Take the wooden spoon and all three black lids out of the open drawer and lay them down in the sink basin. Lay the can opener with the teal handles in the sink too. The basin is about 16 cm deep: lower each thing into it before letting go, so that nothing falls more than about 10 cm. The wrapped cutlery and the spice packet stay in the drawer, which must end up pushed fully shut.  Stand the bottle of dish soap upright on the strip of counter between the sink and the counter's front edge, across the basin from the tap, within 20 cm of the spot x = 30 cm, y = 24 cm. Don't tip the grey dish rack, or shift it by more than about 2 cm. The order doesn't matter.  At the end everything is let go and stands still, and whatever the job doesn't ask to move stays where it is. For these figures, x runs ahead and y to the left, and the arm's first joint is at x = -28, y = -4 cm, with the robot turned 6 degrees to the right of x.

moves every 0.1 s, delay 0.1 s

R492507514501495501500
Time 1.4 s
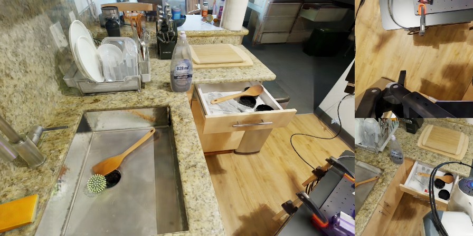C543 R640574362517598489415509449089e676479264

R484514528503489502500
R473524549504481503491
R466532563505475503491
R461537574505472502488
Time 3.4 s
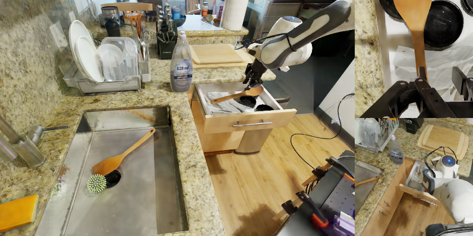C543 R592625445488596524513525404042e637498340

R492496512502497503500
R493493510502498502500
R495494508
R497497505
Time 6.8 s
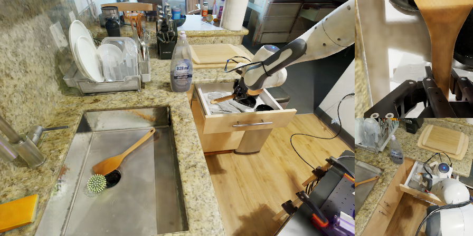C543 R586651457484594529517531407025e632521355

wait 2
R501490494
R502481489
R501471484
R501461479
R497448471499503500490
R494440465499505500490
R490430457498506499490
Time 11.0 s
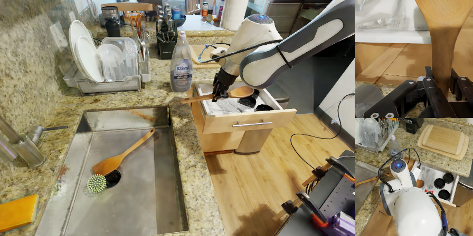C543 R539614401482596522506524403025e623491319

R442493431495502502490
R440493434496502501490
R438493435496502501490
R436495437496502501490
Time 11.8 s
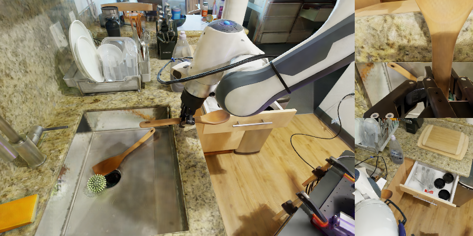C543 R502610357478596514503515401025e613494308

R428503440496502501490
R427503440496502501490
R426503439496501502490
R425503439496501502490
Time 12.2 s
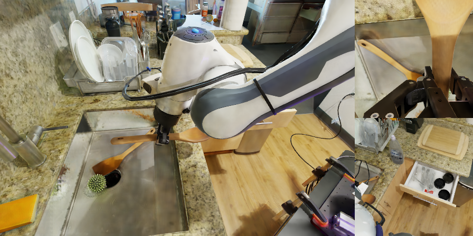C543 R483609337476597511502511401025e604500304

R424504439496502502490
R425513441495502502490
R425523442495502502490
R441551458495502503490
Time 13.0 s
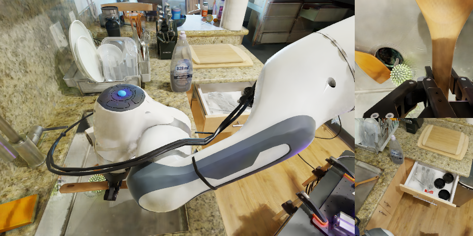C543 R455633307475597503499503400025e584530297

R489586502498501504490
R489567502498501504490
R489550502499500504490
R488536502499500504490
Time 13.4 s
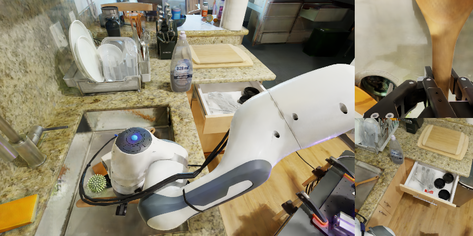C543 R456655307475597502498502400025e581544298

R488528502499500504490
R488517501500500504490
R489510500500500504490
R490505500500499504521
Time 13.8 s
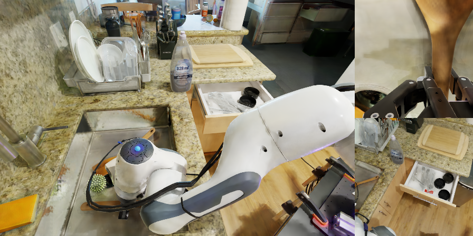C543 R456663308475597502498502400025e580552298

R491502499500499504521
R492501499500499503521
R493502499500499503514
R494503499500499502505
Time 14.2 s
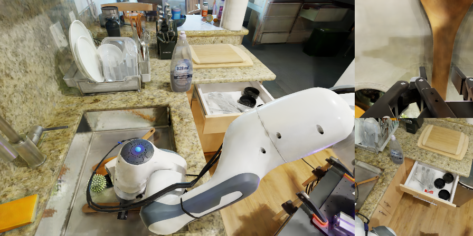C543 R455663308473596502498502400044e580553298

R496504499
R498503499
R499502500
hold
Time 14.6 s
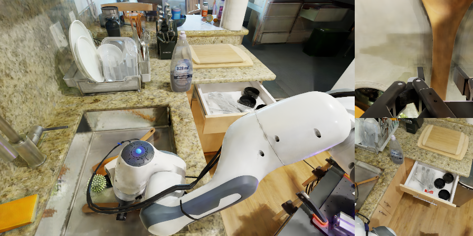C543 R454664308472596502498502400046e580555298

hold
hold
hold
hold
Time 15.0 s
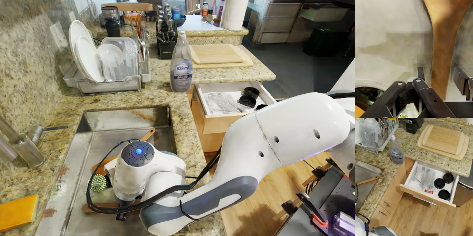C543 R453664308471596502499502400046e580555298

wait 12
R504481500
R507462499
R511434499
R516412498
R523399498
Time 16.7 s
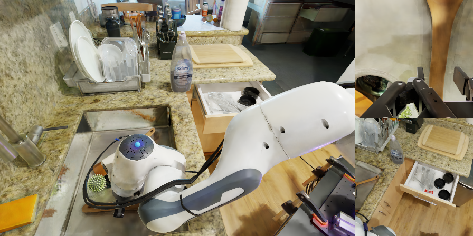C543 R452655308470595502499502400046e581548298

R530396498499501496500
R546404507499501493500
R557413516499501492500
R573439532499501493500
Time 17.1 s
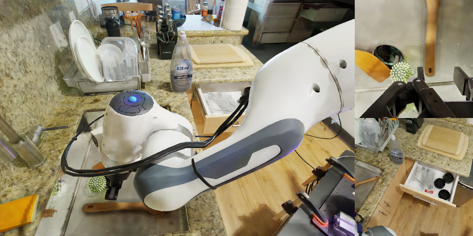C543 R455625309470595502499502400046e587525299

R584462544499501493500
R593483552499501494495
R595494555499501494495
R593497554499501496500
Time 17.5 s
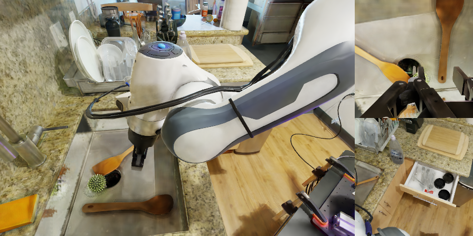C543 R478613326478598502498502400041e600505305

R589497553
R587495552499501499500
R585494552499501499500
R584493552499501499500
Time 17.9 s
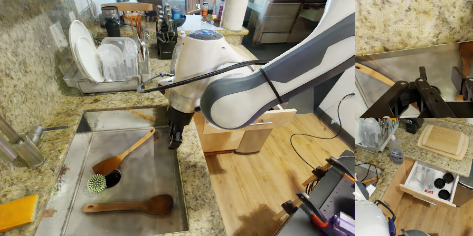C543 R499614342482598501498501400041e611496309

R581492553500501499500
R579492553
R578492553500501500500
R577493554500501500500
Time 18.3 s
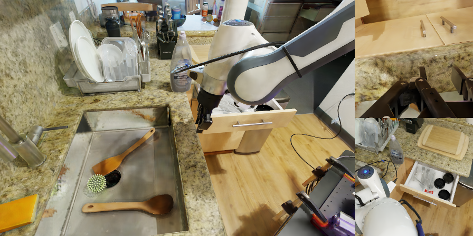C543 R523614360486599500498500400041e622489312

R577493555501501499500
R576494556501502499495
R576494555500502499495
R575494555500501499500
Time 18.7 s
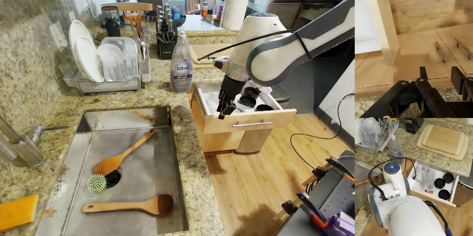C543 R546614378488599501497500400038e631485314

R575493555500501498500
R575493555499501498500
R574493555499501498500
R573493556499501498500
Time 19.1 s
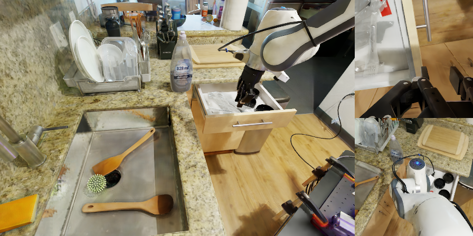C543 R569614396491600501497501400036e637484318

R572493557499501498500
R570493560499501498500
R568495562499501497500
R567498565499501497500
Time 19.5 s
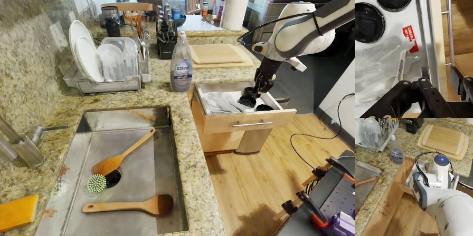C543 R593612413494600501496501400036e642485322

R567501567499501497500
R565517566499501496500
R562532564499501496500
R544551550499501495495
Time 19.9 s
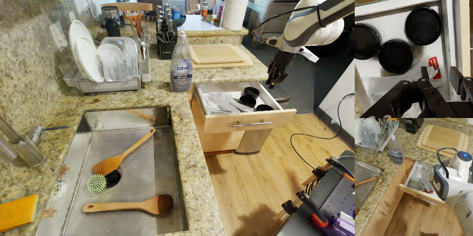C543 R617613431496600501495501400036e645489331

R527564538499500495495
R510551526500500497500
R501532521502500498500
R499513519503500498500
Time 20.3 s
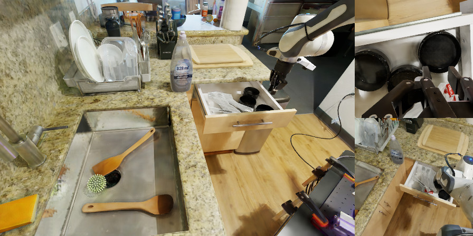C543 R624628436499600497495497400031e645496340

R499500517503500499500
R499495515503500499500
R499496513503500499500
R500499510
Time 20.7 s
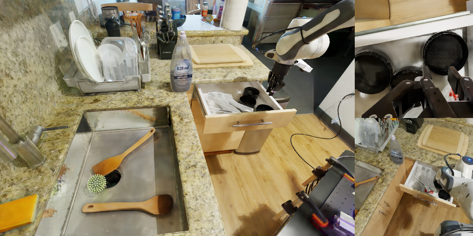C543 R624629439499600499495499400031e644498342

R501502506
R501504504
R501504502
R501502501
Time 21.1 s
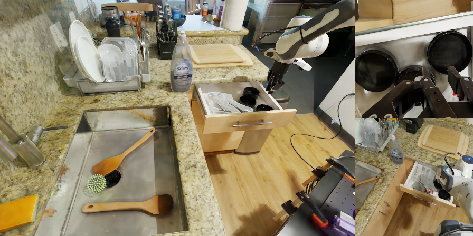C543 R624629440500600500496500400031e644499342

hold
hold
hold
hold
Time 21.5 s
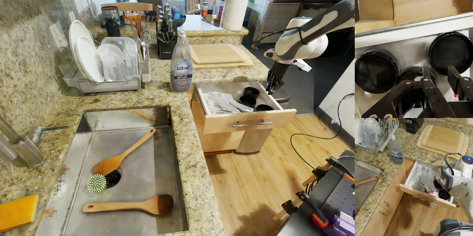C543 R624630441500600500495500400031e643499343

hold
hold
hold
hold
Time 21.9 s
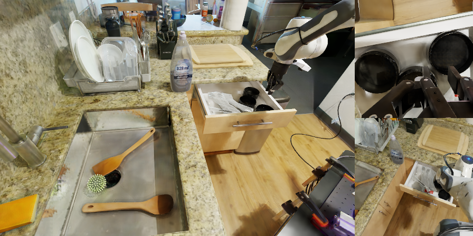C543 R624629441500600500495500400031e643500343

R501516499
R500533499
R500551499
R500564499
R498562499
R497554501
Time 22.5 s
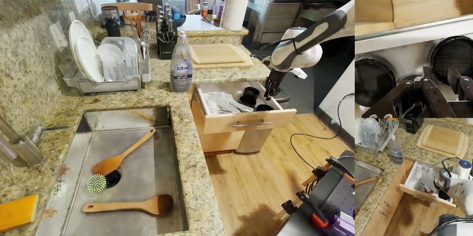C543 R625641440502600500495500400031e642504347

R496540503
R495529505
R495517505
R495509505
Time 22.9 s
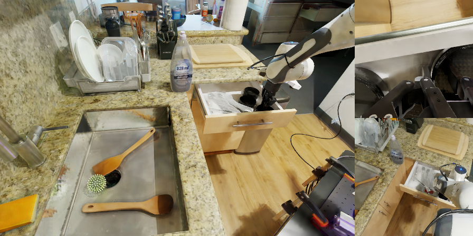C543 R625654439503600500496500400031e640511352

R496505504
R496503503
R496504502499501503469
R497504501499501503469
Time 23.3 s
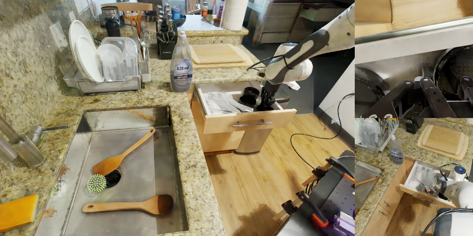C543 R624654440503600501496501400029e640512353

R497504501499501502473
R499504501499501502482
R499503500499500501491
R499504498499500501493
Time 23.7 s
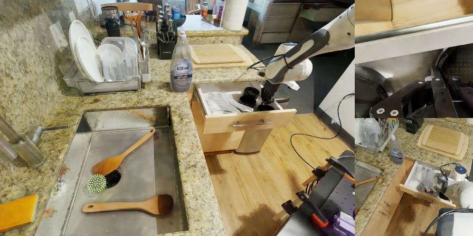C543 R624655441501600501495501400007e641513353

R499504498499500501493
R499504498499500500493
R499504497
R499504497
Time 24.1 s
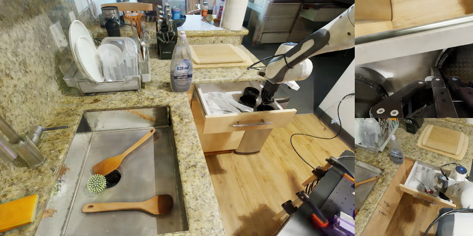C543 R624655441500600501494501400007e641513353

R499503497
R499503497
R499494498
R499484498
R498475497
R497465496
R494449492
R490434486
R485418479
